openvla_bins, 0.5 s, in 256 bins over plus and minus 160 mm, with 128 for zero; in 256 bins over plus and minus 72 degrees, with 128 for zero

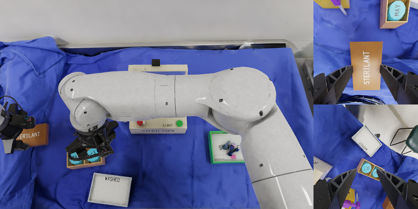R -184 132 685, -11 60 79, -77 45 -45, 52. L -421 102 746, 0 37 93, 15 92 -37, 68. Camera 825, 0 -37 -93

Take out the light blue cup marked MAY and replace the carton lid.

90 143 164 157 118 115 147 128 128 128 128 128 128 75
